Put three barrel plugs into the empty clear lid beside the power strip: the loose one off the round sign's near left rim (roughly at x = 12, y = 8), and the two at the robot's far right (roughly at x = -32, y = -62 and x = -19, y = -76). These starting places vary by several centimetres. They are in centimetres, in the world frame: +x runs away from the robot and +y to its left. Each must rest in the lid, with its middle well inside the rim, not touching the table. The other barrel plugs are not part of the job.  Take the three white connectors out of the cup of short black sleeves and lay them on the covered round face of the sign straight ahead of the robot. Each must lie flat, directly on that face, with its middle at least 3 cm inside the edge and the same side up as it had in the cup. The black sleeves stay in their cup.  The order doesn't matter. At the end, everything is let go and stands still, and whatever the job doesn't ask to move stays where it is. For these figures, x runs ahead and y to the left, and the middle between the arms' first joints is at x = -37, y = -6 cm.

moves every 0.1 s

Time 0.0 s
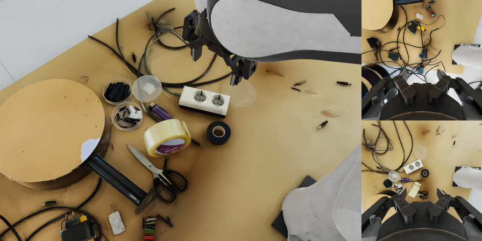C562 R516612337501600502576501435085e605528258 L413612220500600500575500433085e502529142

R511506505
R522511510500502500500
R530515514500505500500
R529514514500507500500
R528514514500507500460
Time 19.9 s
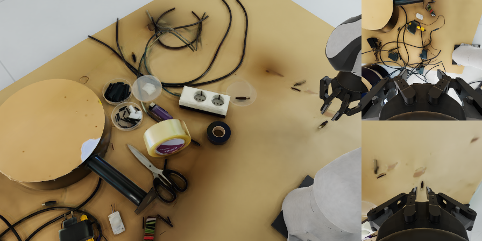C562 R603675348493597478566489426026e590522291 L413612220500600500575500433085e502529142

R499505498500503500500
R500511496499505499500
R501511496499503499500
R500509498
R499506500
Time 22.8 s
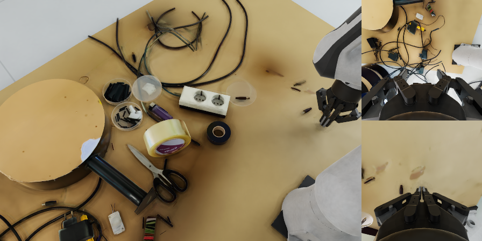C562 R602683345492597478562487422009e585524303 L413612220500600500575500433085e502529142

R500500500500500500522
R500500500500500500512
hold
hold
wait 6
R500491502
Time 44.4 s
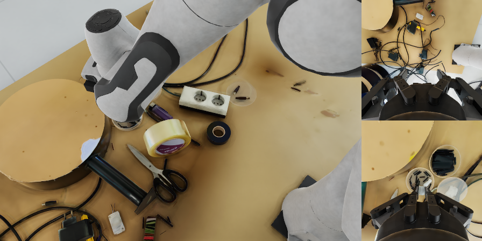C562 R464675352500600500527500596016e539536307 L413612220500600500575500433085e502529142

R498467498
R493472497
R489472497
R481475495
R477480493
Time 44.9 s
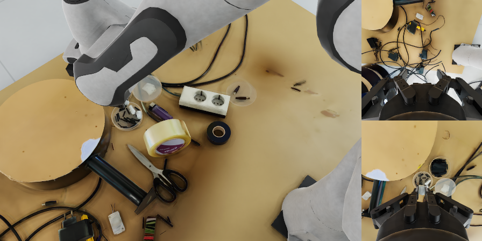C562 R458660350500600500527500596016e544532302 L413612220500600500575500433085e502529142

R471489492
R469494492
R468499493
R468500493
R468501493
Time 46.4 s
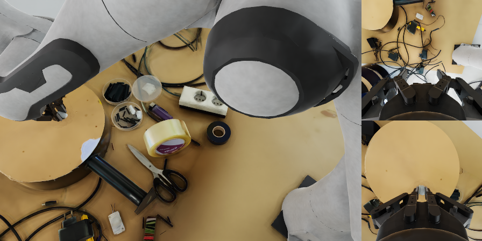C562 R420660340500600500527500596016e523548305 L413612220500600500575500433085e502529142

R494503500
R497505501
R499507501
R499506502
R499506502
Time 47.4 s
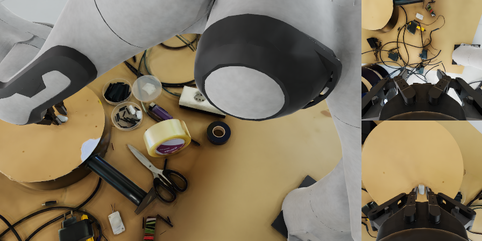C562 R419664340500600500527500596025e521551305 L413612220500600500575500433085e502529142

hold
hold
hold
hold
hold
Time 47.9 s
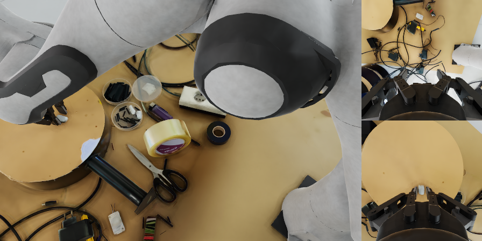C562 R419664340500600500527500596026e522550306 L413612220500600500575500433085e502529142

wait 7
R508492503
R516483506
R528483510502499500473
R533490510502499500473
R535500510502499500477
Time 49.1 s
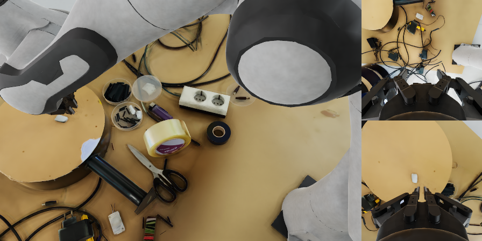C562 R430658344501600502527498596008e529543305 L413612220500600500575500433085e502529142

R534501512502498500487
R534498512503498500500
R534498510
R535500510502499500500
R535500513502498500500
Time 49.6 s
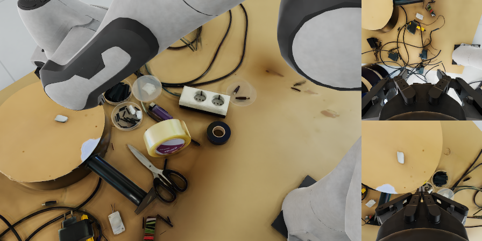C562 R447658350502600505524494597001e538535303 L413612220500600500575500433085e502529142

R534501512502498500499
R533502511502499501499
R532508511502499501499
R531512511502498500499
R518509506
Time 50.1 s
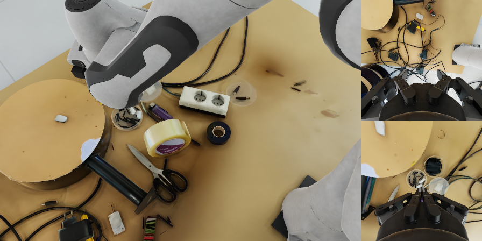C562 R463662355503600509521491597001e545532303 L413612220500600500575500433085e502529142

R510511503502500500499
R508514502
R511519504502499500499
R507513504
R502508502
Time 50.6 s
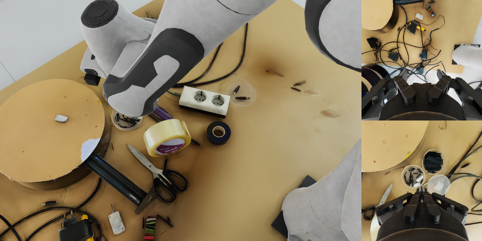C562 R467669356503599511520489597001e543533304 L413612220500600500575500433085e502529142

R501508500
R501511501
R501510501
R501507502
R501506501
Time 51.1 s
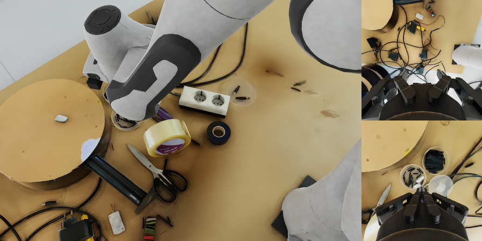C562 R467673356503599511520489597001e541534306 L413612220500600500575500433085e502529142

R501507501
R500506501
R500503501
hold
hold
hold
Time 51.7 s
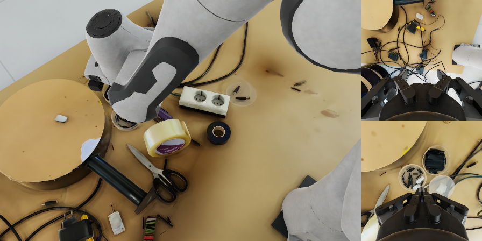C562 R467675357503599511520489597001e540535306 L413612220500600500575500433085e502529142

hold
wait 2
R498501500504502500499
R496503501508504499499
R495504499509504498499
R495505501508505498499
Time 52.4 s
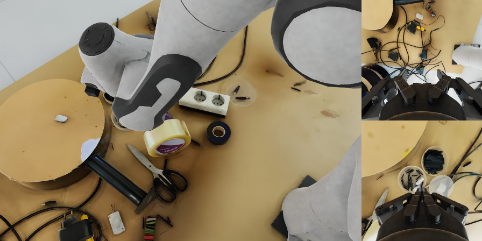C562 R466676356505598520525479594001e537536304 L413612220500600500575500433085e502529142

R494504504508506498499
R495504503507505498499
R494505501507505498499
R495505502508505497499
R496504503508505497499
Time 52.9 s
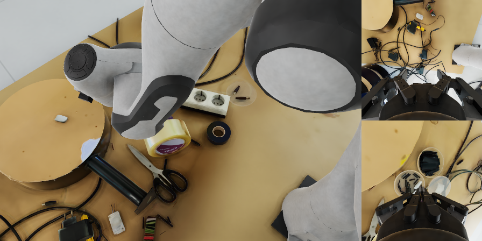C562 R464678357512594532533465588001e532539300 L413612220500600500575500433085e502529142

R496506501505503498499
R497506502
R499505503501501500499
R498504501
R499505500
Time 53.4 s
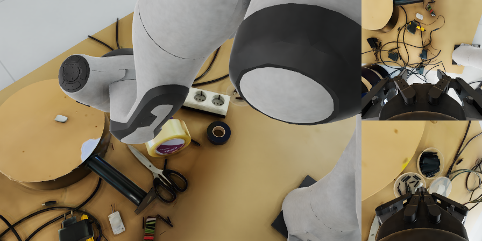C562 R463680358514593535535462586001e529541299 L413612220500600500575500433085e502529142

R499505500
R499504501
R499502501
R499502501
R500503501
R499504501
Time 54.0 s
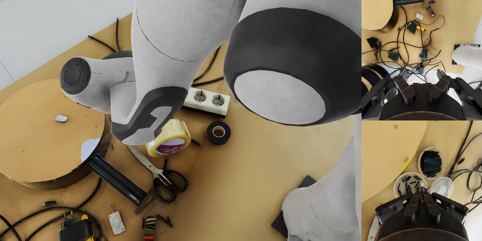C562 R463682358514593535535462586001e528541300 L413612220500600500575500433085e502529142

R499504501
R499503501
R500500500
hold
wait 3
R500500499495500502514
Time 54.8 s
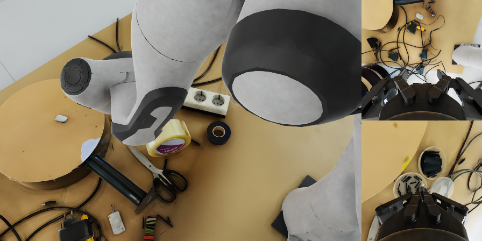C562 R463682358514593535535463586002e528542300 L413612220500600500575500433085e502529142

R499500498491500503510
R500500498488500504508
R500501496488500504500
R499500496492500502500
R500500497497500500500
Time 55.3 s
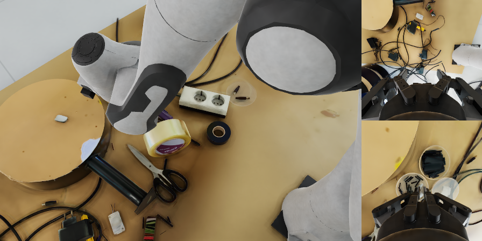C562 R463682357508598520537478590011e532540306 L413612220500600500575500433085e502529142

R499501497
R498502499
R500503502
R500504502
R500500500
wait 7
R501492498500501501500
R502484496500502503500
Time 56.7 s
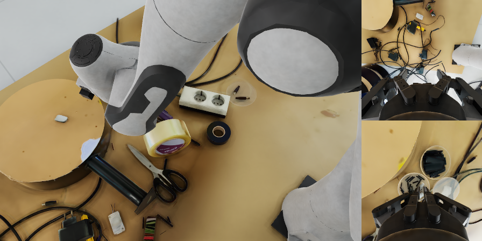C562 R463680356508598521538478590011e533540305 L413612220500600500575500433085e502529142

R504484493499505509500
R506490491498509514500
R509500490498510516500
R509500490500509515500
R507498490501508514500
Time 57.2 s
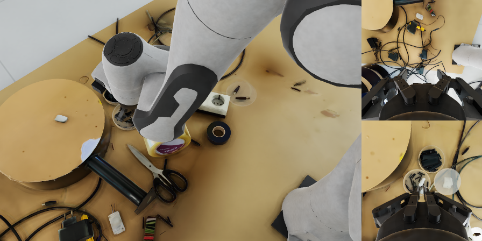C562 R465677352487597521556490583011e539534302 L413612220500600500575500433085e502529142

R506498492501507512500
R505499495501506510500
R504499496502506509500
R504500495502506509500
R504501494502505509500
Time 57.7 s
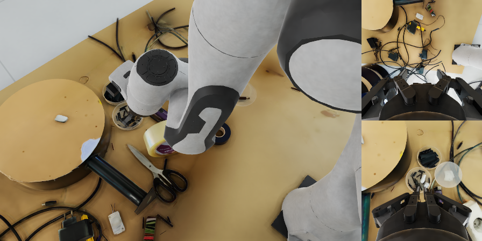C562 R468676348473593525566498575011e538534297 L413612220500600500575500433085e502529142

R504500497502504507500
R502499500501502503500
hold
R499499503
hold
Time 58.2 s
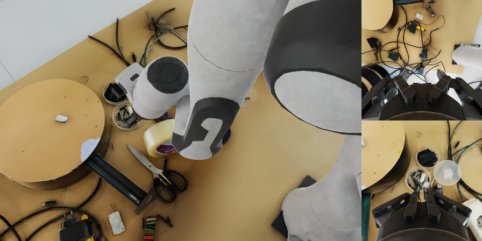C562 R469676348470591527568500574011e536535294 L413612220500600500575500433085e502529142

hold
hold
hold
hold
R498500503501499501512
R496500505502498502512
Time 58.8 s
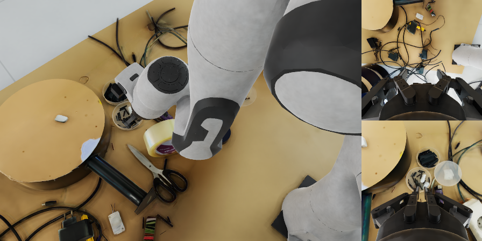C562 R468676348469591528567500574019e535535294 L413612220500600500575500433085e502529142

R496502505502498502509
R495503504502498502500
R494502505502498503500
R495502505502499502500
R496503505502498502500
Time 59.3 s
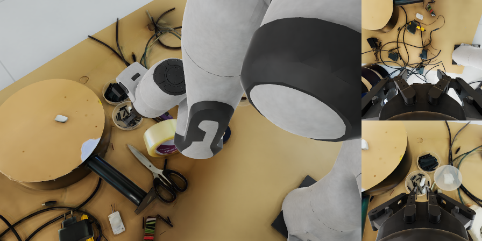C562 R466677350464589529564501576023e532537294 L413612220500600500575500433085e502529142

R494502505503497502500
R495501505502498502500
R496502505502499502500
R494501505502498503500
R496503505502498502500
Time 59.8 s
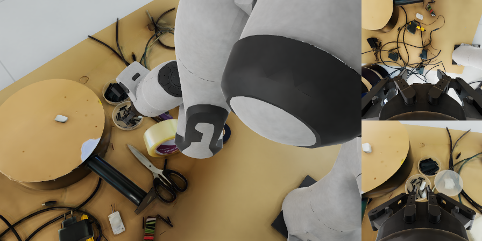C562 R464677353459586531562500579023e528540294 L413612220500600500575500433085e502529142

R496503505502498502500
R494501505502498503500
R495502505502498502500
R496505505502498501500
R495504505501498502500
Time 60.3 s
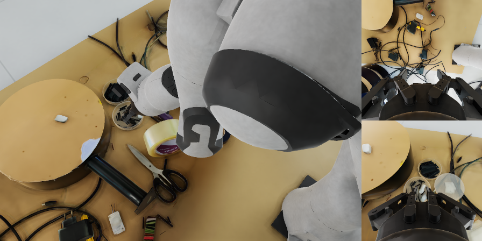C562 R462678355455584532559500581023e525543295 L413612220500600500575500433085e502529142

R496503504
R499506502
R498507500
R498508500
R498507501
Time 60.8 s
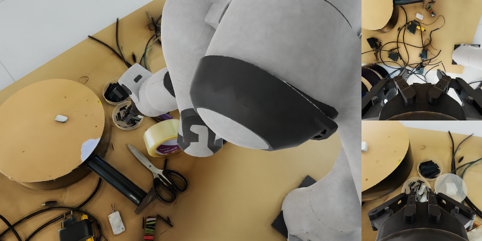C562 R462680356455583532558500581023e523545296 L413612220500600500575500433085e502529142

R498504500
R498503500e501501506
R499503500e501501506
R500503501
R500502500
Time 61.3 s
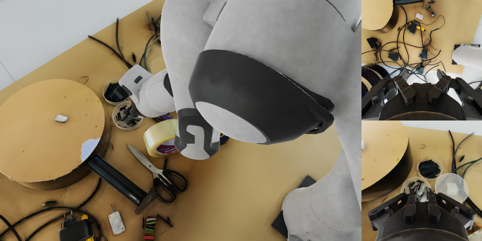C562 R462681356454583532558501581023e522546298 L413612220500600500575500433085e502529142

R499503499
R499504499
R499504499
R499504500
R499504500
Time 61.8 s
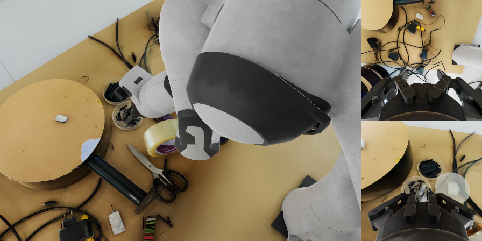C562 R461682356454583532558501581023e522547298 L413612220500600500575500433085e502529142

R499505500
R500505500e499502506
R500500500
R500500500
hold
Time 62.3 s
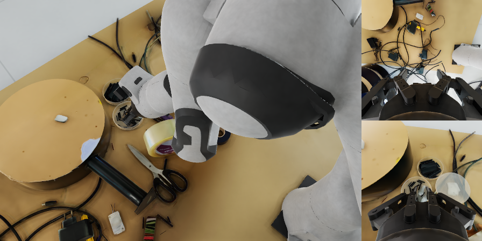C562 R461682356454583532558501581023e523546299 L413612220500600500575500433085e502529142

hold
hold
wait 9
R500500500500500501476
R500500500500500501476
R500500500500500500480
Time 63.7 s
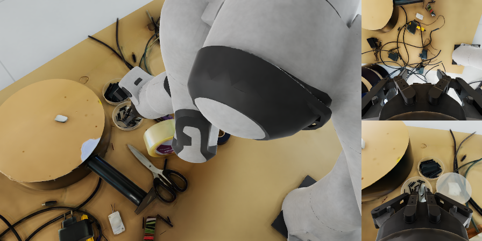C562 R461683355454583532558501581014e522547299 L413612220500600500575500433085e502529142

R501500500500500500486
R501500500500500500486
R501500500500500500486
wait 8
R500487500500498500490
R500473500500497500490
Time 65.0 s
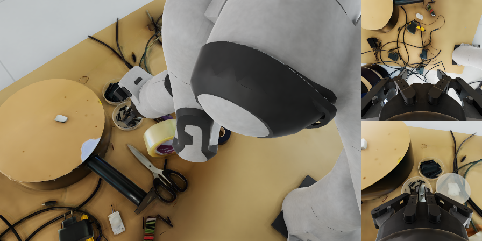C562 R461680355453583531557501582014e525545300 L413612220500600500575500433085e502529142

R498462500500493500490
R497463500500490500490
R492468500499489500490
R487470500499489500490
R476474499500488500490
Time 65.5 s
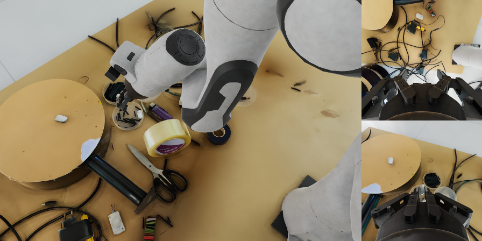C562 R457662355448583522540501592014e543534306 L413612220500600500575500433085e502529142

R470480498500488500490
R471492497499491499490
R476495500499494500490e518509537
R474497498499493500490e519513540
R479496498500494500490
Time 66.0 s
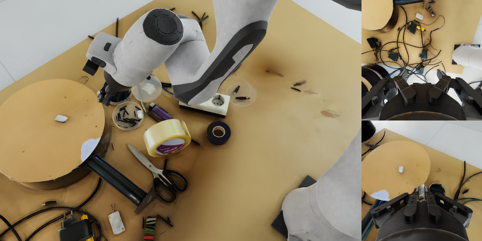C562 R446658354446583514526501597014e552537322 L413612220500600500575500433085e502529142

R473497498500492501490
R466498497500489501490
R464502497499489500490
R470503500499491500490
R477502499499494500490
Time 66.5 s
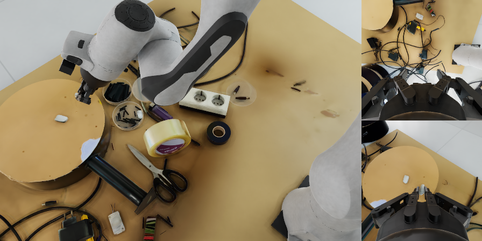C562 R431658354444583504509500600014e556548338 L413612220500600500575500433085e502529142

R482503498499496500490
R485504500500497500490
R488506500500497500490
R489505499
R492503500
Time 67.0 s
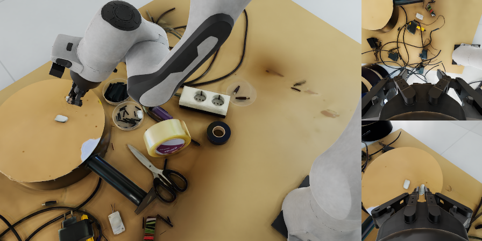C562 R425660353444583501503501600014e554554342 L413612220500600500575500433085e502529142

R496504501
R498507501
R498505501
R497504501
R498505501
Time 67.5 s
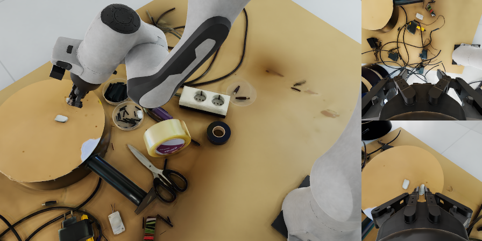C562 R425663353444583501503501600014e553555342 L413612220500600500575500433085e502529142

R498505501
R497502500499500501514
R498501501499500500510
R498501501500500500510
R498501501
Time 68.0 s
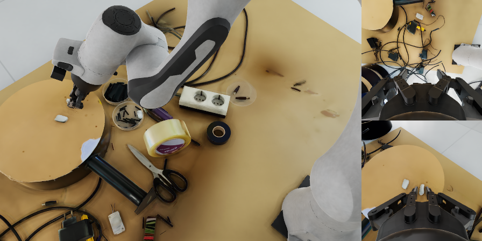C562 R425663353444583501503501600024e552556342 L413612220500600500575500433085e502529142

hold
hold
hold
hold
hold
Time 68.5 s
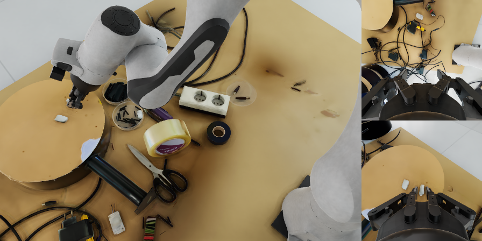C562 R424664353444583501503501600024e553555342 L413612220500600500575500433085e502529142

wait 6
R507492501499499499500
R514484501499497498500
R526483503499493494500
R533490502498490490500
R533496500498489489476
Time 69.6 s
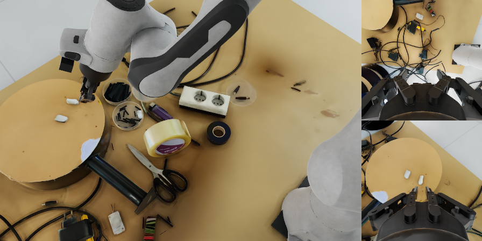C562 R435659354453588495493502600022e565554345 L413612220500600500575500433085e502529142

R531496501498489490476
R532498500499489490479
R532497500499488490489
R532497501500489490500
R532497501500489490500
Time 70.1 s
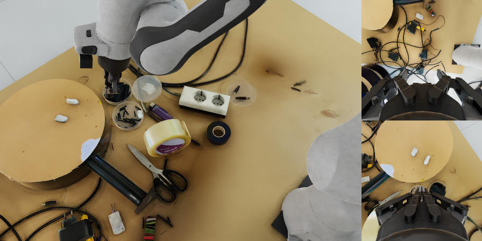C562 R452659355473595487474506596001e575554347 L413612220500600500575500433085e502529142

R532500501500489490500
R533502502501489490499
R530508501502489490499
R528512500502490490499
R515508499501494494499
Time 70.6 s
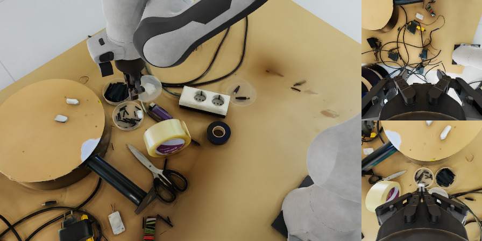C562 R467663355493599485458511590001e578552345 L413612220500600500575500433085e502529142

R508511501501495496499
R507514500502493495499
R508517500502493494499
R503509500501496497499
R501506501501497498499
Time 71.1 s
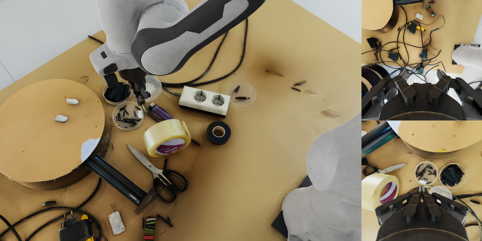C562 R471670356502599488451512586001e574553346 L413612220500600500575500433085e502529142

R501507500501497498499
R500509498
R499507499500499499499
R500506501500498499499
R500506500
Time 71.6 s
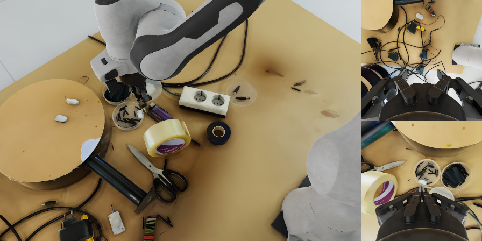C562 R471674356505599489449512585001e571554347 L413612220500600500575500433085e502529142

R500506499500498499499
R500503499e496499498
Re497498498
R499498500
R500498500
